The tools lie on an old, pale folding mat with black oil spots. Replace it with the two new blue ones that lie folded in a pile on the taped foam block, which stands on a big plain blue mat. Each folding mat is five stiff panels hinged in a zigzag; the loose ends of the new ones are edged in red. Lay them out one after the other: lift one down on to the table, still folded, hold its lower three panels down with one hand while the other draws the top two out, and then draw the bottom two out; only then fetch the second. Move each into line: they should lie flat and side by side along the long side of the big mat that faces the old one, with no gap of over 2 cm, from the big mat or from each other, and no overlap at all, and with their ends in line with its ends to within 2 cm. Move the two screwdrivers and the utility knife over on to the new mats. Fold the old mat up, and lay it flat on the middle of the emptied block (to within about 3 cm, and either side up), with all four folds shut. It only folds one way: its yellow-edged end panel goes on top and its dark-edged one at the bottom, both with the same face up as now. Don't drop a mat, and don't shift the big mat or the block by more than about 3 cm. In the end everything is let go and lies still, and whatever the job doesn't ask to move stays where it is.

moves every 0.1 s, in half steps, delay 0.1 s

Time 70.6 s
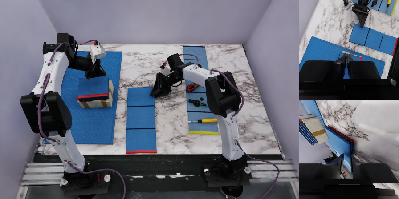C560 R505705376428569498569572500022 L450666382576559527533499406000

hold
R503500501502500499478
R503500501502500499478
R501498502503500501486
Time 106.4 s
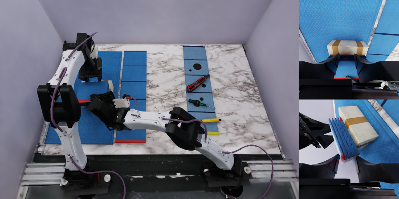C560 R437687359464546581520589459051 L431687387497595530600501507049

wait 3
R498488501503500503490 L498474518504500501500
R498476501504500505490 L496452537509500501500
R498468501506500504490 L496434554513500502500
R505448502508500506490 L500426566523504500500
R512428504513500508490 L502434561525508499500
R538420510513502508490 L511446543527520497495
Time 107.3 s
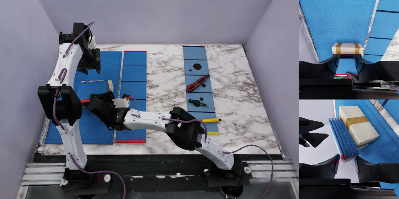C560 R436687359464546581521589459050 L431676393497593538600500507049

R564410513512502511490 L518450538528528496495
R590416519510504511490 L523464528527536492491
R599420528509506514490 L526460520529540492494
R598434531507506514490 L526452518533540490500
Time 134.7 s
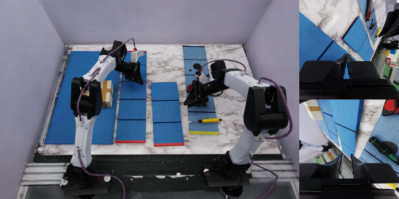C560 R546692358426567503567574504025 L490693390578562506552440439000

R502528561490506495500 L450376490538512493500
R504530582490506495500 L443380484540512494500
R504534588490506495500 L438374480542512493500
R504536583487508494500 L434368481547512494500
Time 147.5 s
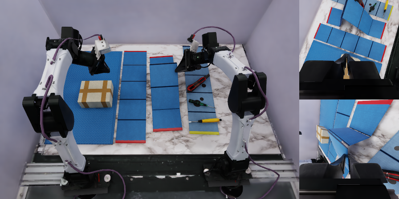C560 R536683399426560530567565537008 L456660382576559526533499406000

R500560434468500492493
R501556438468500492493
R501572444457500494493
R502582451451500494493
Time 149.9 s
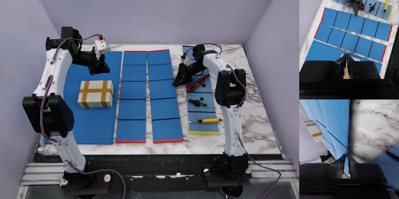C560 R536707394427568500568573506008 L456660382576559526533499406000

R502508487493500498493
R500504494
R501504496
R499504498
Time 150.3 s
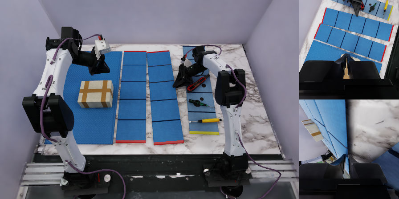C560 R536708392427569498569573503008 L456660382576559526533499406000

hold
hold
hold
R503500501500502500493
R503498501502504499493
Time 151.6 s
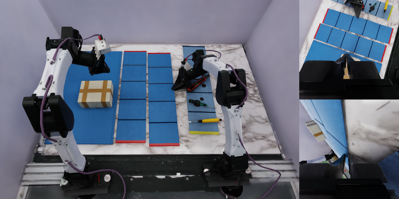C560 R534710389424565497565576495008 L456660382576559526533499406000

R505488526513510489493
R508488527513508489493
R508488527513506489493
R508488527515506488493
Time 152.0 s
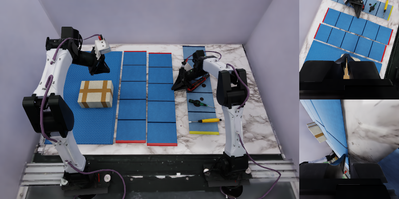C560 R534710389424565498565576493008 L456660382576559526533499406000

R508488527515506488493
R509488526515506488493
R510490522512504492493
R507492514509502495493
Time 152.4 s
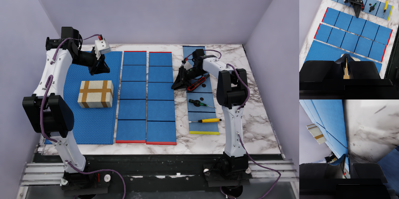C560 R534709391427568503568573495008 L456660382576559526533499406000

R505496507
R503498501
hold
hold
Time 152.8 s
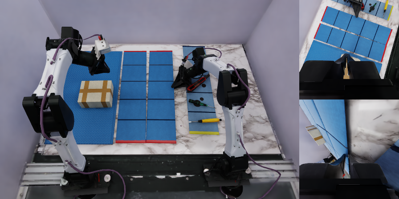C560 R534709392428569504569572496008 L456660382576559526533499406000

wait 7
R501496497
R501494497498498501492
R501494497
R499494498498494501493
R499496498498494501493
R499498498498492501493
R495500498499492503493
R493502498499494503493
R492504496498494505493
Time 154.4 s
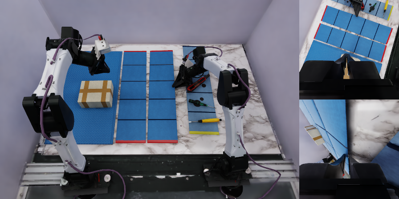C560 R535708392429570504570571498008 L456660382576559526533499406000

R492504496498494505492
R490504497498494505493
R490506497496494506492
R490510495496496506493
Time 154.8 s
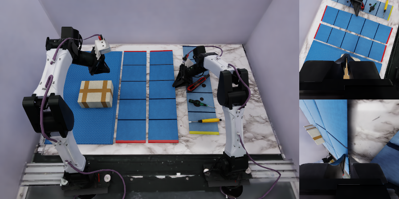C560 R536707393429570504570571499008 L456660382576559526533499406000

R491512493493498505493
R492510490495498504493
R493504492
R494502494
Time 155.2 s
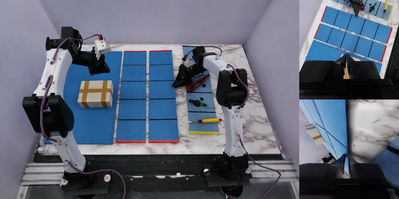C560 R535708393428570503570572499008 L456660382576559526533499406000

R494502494
R495502493
R498502494
R499502496
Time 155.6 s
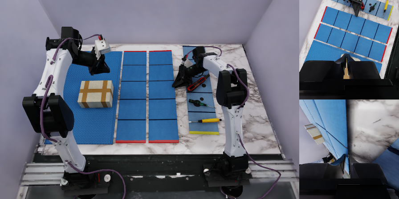C560 R535708393428569503569572499008 L456660382576559526533499406000

R499502496
hold
hold
hold
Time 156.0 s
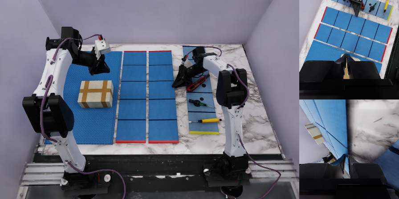C560 R535708392427569502569573499008 L456660382576559526533499406000

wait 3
R499502503
R494504502
R494504502500500500514
R494502502500502500509
R496502501500502500507
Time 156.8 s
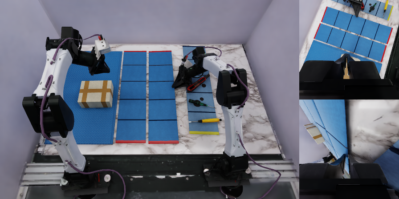C560 R535708392427569502569573498018 L456660382576559526533499406000

R497502503
R498500505
R498498505
R498498505
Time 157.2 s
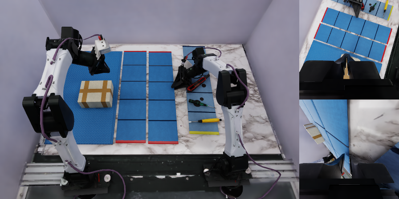C560 R535709391427569501569573498016 L456660382576559526533499406000

R498498505
R498498505
R499500504
R499500504
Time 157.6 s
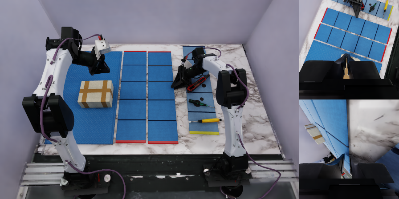C560 R534709392427569502569573497016 L456659382576559526533499406000

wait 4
R513484506502502499500
R526470512502504499500
R535444515501508497504
R542418517499510498500
R550402516497518492509
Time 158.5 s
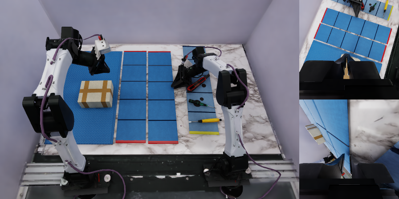C560 R535707393427569502569573497018 L456659382576559526533499406000

R554394508496522489507
R555408500493530479510
R556420497492534471506
R559442498490542465509
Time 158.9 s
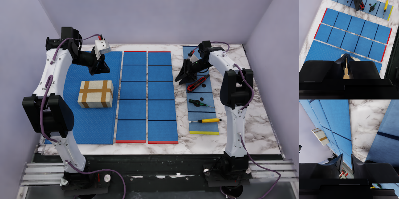C560 R540698395430571507571570489028 L456659382576559526533499406000

R563466492486546460506
R568486488481550460509
R571492492481550458505
R574492493483552457509
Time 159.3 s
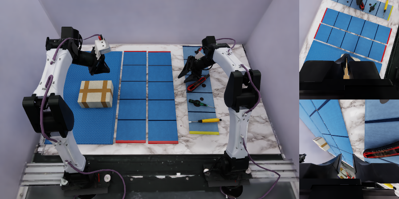C560 R546694394444581514577558472038 L456659382576559526533499406000

R576488494485552457506
R576486488484552455509
R576482488484552455505
R563482486487540464500
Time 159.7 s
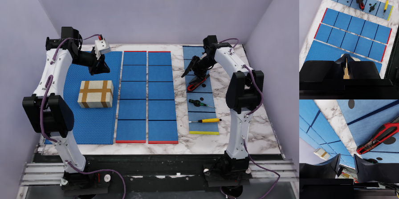C560 R552695395462591518577542452048 L456659382576559526533499406000

R560482485488538466506
R555478487491534469506
R553474488493532469500
R545470490495524474500
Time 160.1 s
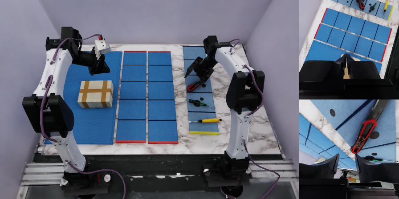C560 R558697393476596516573528438054 L456659382576559526533499406000

R542466492498522475505
R542464493498522477505
R542466493498524475500
R544466493497524473500
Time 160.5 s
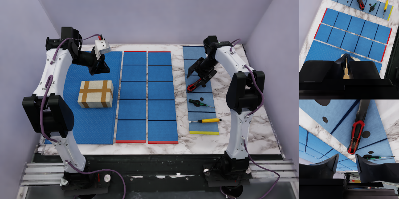C560 R561697393485598514568520430059 L456659382576559526533499406000

R538466495498522475500
R534468494499516479500
R529474492498510484500
R524478489500506487500
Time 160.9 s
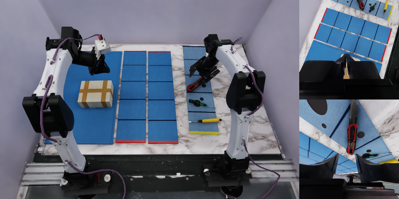C560 R564696393492599514564516424059 L456659382576559526533499406000

R522478490500504489500
R521478493500504489500
R519478493501502491500
R513478495502502493500
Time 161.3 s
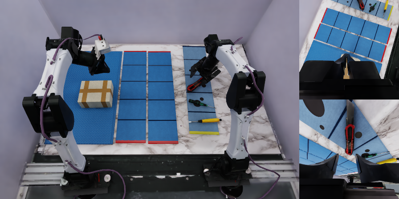C560 R565696392495599512563513423059 L456659382576559526533499406000

R508478499
R503484501
R501494502
hold
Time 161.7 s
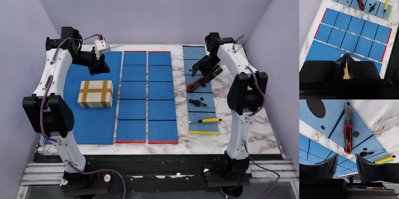C560 R567692392498599514563512423059 L456659382576559526533499406000

R498508501
R498506501
R498506501
R498506501
R498506501
R498506501
R498506501
R498506501
R499530504498504501500
R501548508499506503500
R501552508499506503500
R501564504496506501495
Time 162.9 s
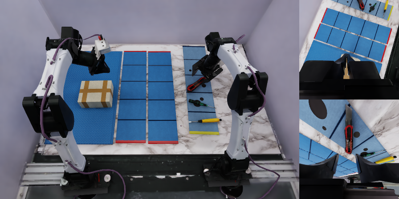C560 R567693393498599515562513423059 L456659382576559526533499406000

R501566504496504501495
R501566504
R503564501496504501500
R503560501496504501493
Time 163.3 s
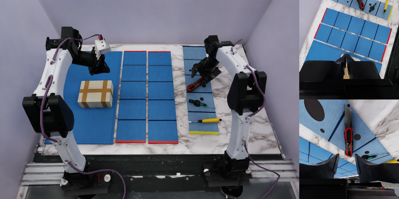C560 R566697393498599516561514422055 L456659382576559526533499406000

R502556499494504502493
R503554501494502502495
R504556499494502500500
R504558494494502500500
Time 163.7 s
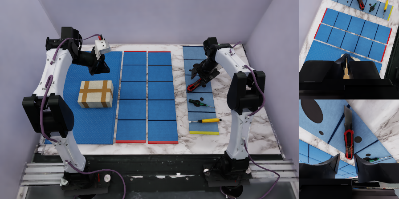C560 R566701394498599516560514421049 L456659382576559526533499406000

R504554492494502500500
R504548492494502500500
R504540494
R504538494494502500500
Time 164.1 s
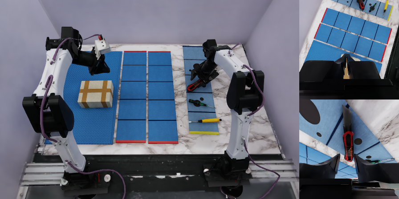C560 R566703394498599516560514421049 L456659382576559526533499406000

R504538492492500501500
R504534492492500501500
R504524494
R503508497
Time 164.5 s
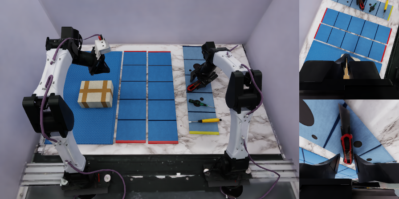C560 R566708393498599513560512421049 L456659382576559526533499406000

R503496501
R503496501
R503496501
R503496501
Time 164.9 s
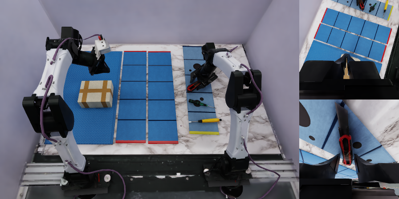C560 R566708393497599513559512420049 L456659382576559526533499406000

hold
hold
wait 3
R500496500502500499460
R500496500502500499460
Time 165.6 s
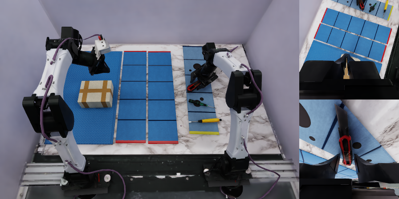C560 R567708393497599513559512420043 L456659382576559526533499406000

R500498500502500499462
R500498500502500499466
R500498500502500499466
R500496500502500499466
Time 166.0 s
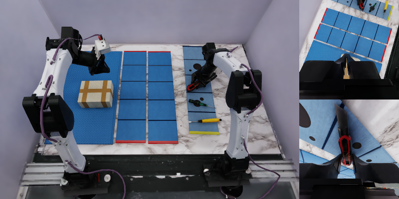C560 R567708393497599513559512420035 L456659382576559526533499406000

hold
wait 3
R495466498
R488434496500498500490
R462420490499492498490
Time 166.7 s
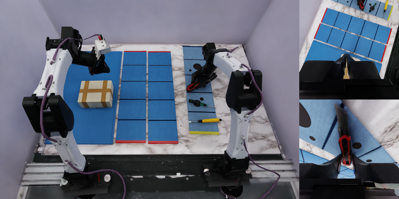C560 R567708393497599513559512420035 L456659382576559526533499406000

R438408486502488499490
R441424489503488501490
R427442479501486502490
R424456478501486504490
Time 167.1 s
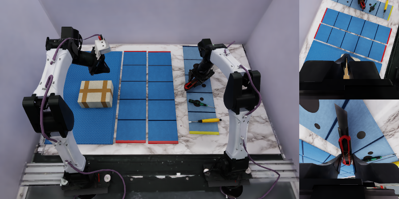C560 R559701391498599512565511425035 L456659382576559526533499406000

R421462481503486503490
R410464481503484503490
R402464480503484503490
R400464481503484503490
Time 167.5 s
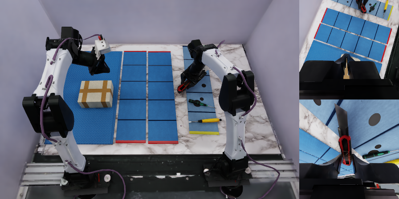C560 R549700388497599511571510430035 L456659382576559526533499406000

R400468482503484503490
R404476481503484503490
R406488480501484502490
R407502478498484501490
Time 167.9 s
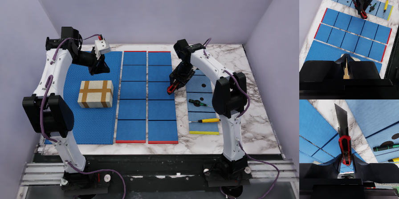C560 R534696385494599514578513439035 L456659382576559526533499406000

R412512480496486499490
R433518484493490498490
R448530485493494498490
R459532487493496498490
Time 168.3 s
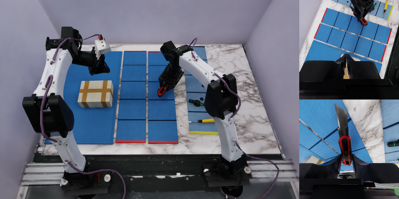C560 R521696382492599514584514447035 L456659382576559526533499406000

R472526493
R480534498
R486538503
R486538503
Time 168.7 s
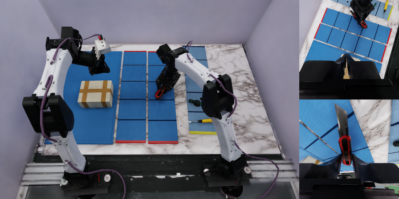C560 R519699380493599512584512448035 L456659382576559526533499406000

R486536503
R487536500
R487534500
R489538500
